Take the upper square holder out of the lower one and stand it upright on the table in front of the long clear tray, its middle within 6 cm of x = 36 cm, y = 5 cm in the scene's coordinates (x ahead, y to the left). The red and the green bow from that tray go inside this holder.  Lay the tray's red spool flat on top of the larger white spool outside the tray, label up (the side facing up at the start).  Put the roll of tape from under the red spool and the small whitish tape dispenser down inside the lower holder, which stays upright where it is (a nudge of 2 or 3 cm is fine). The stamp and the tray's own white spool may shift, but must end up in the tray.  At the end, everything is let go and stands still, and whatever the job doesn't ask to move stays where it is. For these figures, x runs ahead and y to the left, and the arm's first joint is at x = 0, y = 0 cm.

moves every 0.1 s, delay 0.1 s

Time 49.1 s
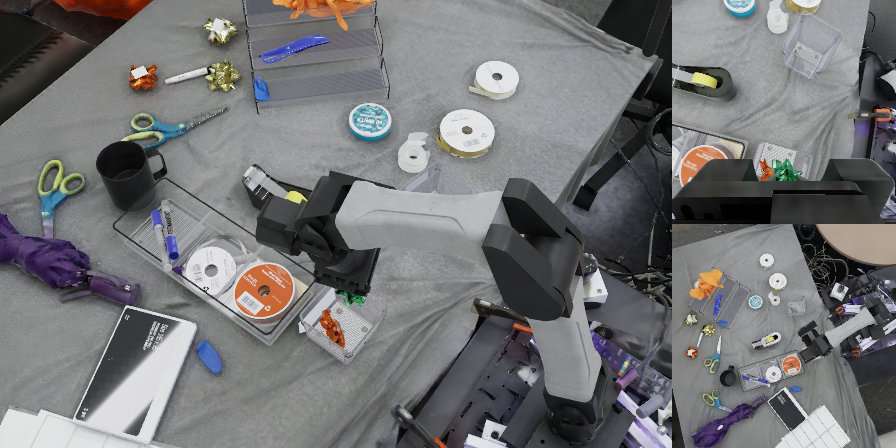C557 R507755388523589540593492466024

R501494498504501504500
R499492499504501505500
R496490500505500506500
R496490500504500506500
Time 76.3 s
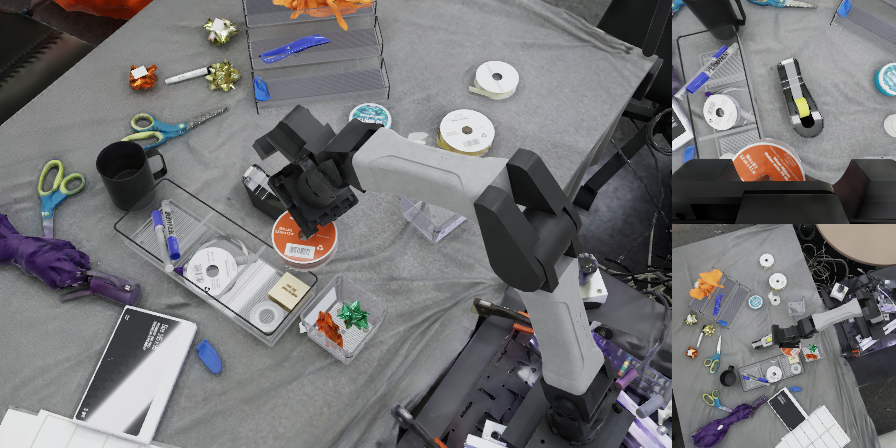C557 R492755412471590532575501566042

R471509474499494499490
R469511474499494499490
R466514470498493498490
R475519475497495497490
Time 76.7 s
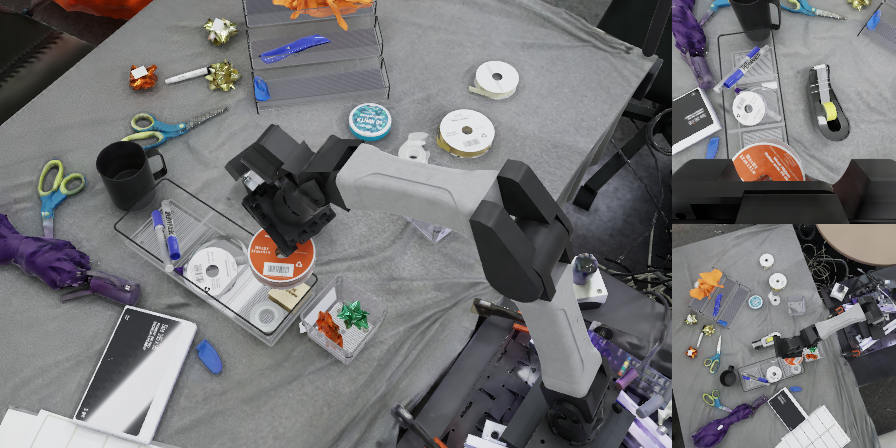C557 R482752404465589530568501573042

R476527473496495495490
R479532473496495494490
R479532475496495494490
R483538477496496494490
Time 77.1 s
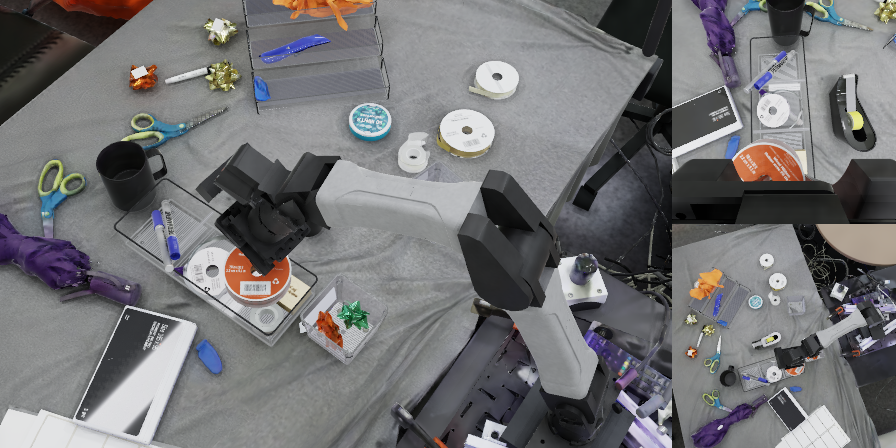C557 R475752397462588528562502578042

R487541481497497495490
R490543487497499495490
R493540492497500496490
R497542493497501495490
